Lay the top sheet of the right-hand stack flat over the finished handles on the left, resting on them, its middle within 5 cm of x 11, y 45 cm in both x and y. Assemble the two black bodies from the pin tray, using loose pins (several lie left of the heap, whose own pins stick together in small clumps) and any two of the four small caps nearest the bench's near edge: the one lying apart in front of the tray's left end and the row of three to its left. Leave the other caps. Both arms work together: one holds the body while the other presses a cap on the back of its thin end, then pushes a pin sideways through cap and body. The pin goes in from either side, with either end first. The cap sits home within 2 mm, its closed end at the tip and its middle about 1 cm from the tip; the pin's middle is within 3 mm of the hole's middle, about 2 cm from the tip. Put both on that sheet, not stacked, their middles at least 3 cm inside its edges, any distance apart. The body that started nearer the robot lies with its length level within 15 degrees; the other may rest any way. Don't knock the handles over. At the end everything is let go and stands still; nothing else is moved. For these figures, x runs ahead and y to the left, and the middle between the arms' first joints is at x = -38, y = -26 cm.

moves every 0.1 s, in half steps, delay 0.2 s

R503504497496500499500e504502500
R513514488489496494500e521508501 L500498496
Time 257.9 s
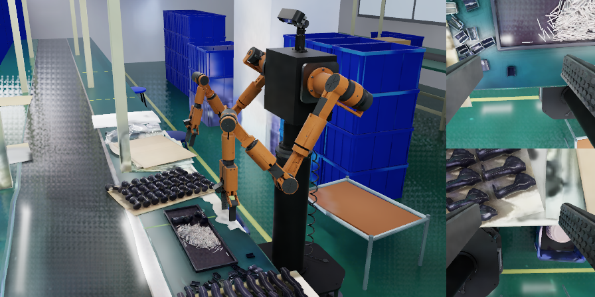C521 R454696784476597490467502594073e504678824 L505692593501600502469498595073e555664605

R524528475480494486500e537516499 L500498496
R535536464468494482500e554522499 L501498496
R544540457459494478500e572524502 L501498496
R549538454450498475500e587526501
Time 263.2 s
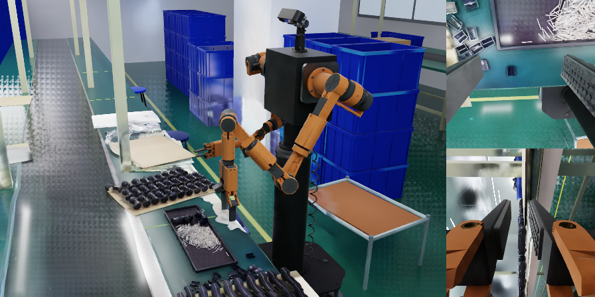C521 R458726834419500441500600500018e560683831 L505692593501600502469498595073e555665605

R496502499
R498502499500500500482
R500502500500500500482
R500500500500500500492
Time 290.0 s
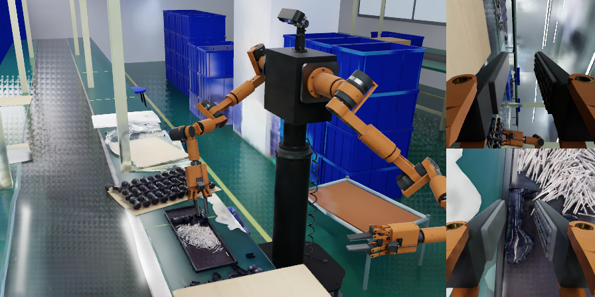C521 R478723656515594470411500455030e492651753 L589676528402501482499400500025e677656616

R500504500
R501506498
R501506498
R500504500
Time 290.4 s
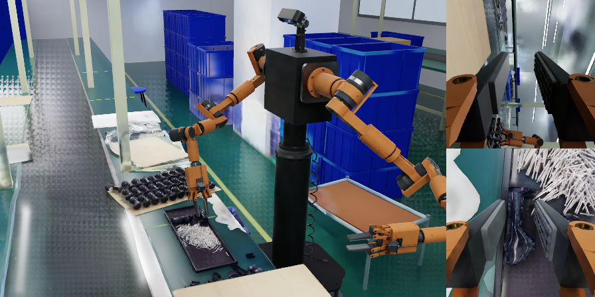C521 R478724656515594470411500455030e493651753 L589676528402501482499400500025e677656616

R500504500
R500504500
R500504500
R500506500e512506496
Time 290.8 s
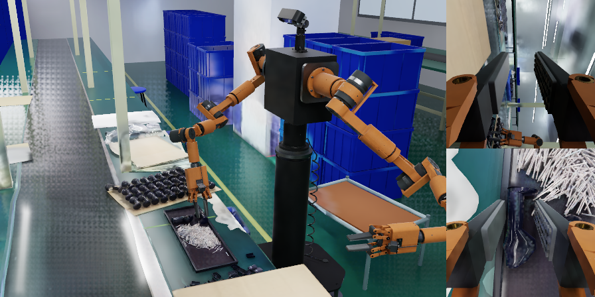C521 R479725655515594470411500455030e493652753 L589676528402501482499400500025e677656616

R500506500e512506496
R502506501
R500504500
R500504500
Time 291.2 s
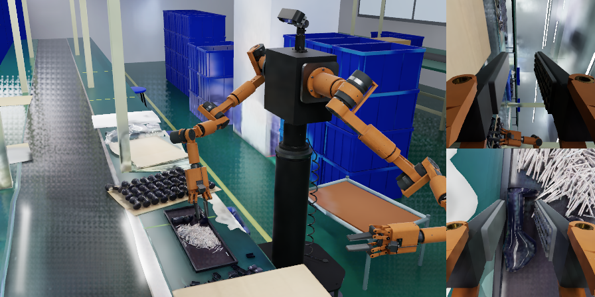C521 R479726655516594469411500455030e495652752 L589676528402501482499400500025e677656616

R500504500
R500506500
R500506500
R500504500
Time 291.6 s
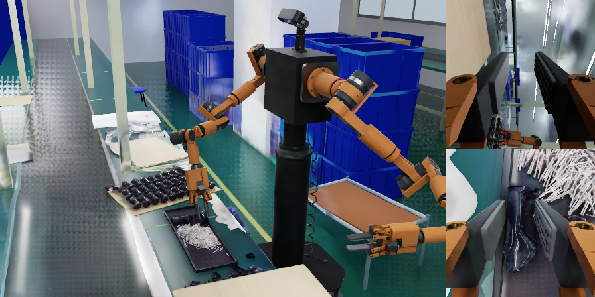C521 R479727655516594469411500455030e495652752 L589676528402501482499400500025e677656616

R500500500
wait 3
R496500499
R494500498
R495498496
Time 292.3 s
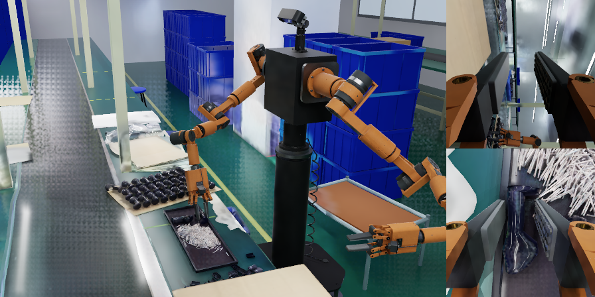C521 R479727655516594469411500455030e495652752 L589676528402501482499400500025e677656616

R495498496
R493498497
R494498498
R494498498
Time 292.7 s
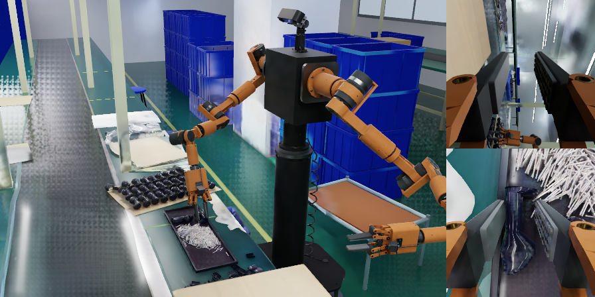C521 R478727655516594469411501455031e495651751 L589676528402501482499400500025e677656616

R494500498
R493500497
R494498498
R494498498
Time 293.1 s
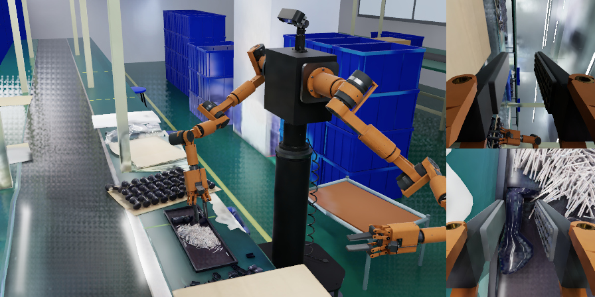C521 R478727654516594470411501454031e495651750 L589676528402501482499400500025e677656616

R495498496
R495498496
R494498498
R496498499
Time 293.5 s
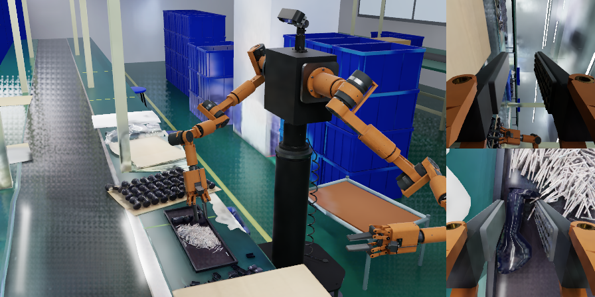C521 R477727654517594470411501455031e494650750 L589676528402501482499400500025e677656616

hold
hold
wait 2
R500500500500500500470
R500500500500500500470
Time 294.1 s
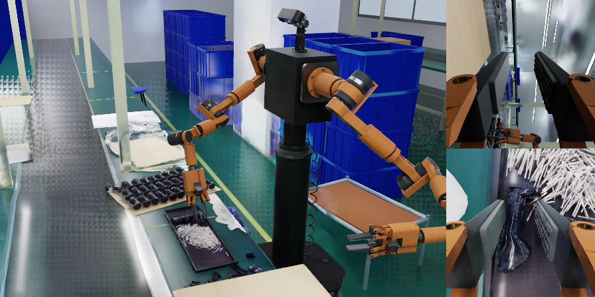C521 R477727654516594470411501455031e494649750 L589676528402501482499400500025e677656616

R500500500500500500481
R498500499500500500484
R500500500500500500484
R500500500500500500484
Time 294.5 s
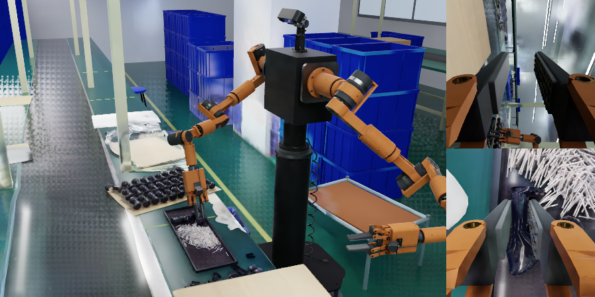C521 R477727654517594470411501455017e494649750 L589676528402501482499400500025e677656616

R500458500
R500416500
R498402499
R497402501
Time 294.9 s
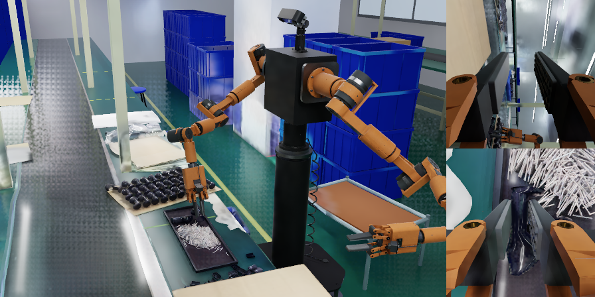C521 R476719654516594470411501455017e493647749 L589676528402501482499400500025e677656616

R497446501
R500488500
hold
hold
